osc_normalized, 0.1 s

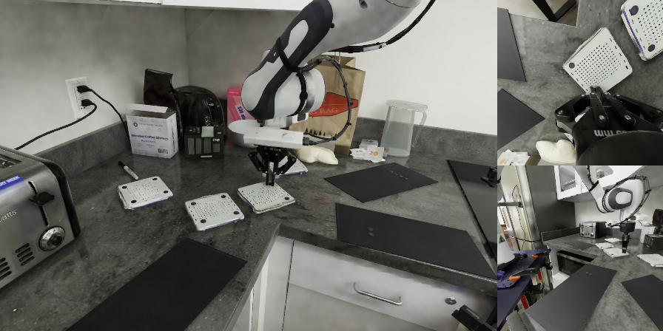R 688 57 36, 0 0 -100, 52 86 0, 11. Camera 42 357 447, 84 -30 -46, -33 -95 3

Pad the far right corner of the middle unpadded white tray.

[0.001, 0.000, 0.007, 0.003, 0.004, 0.001, 0.40]
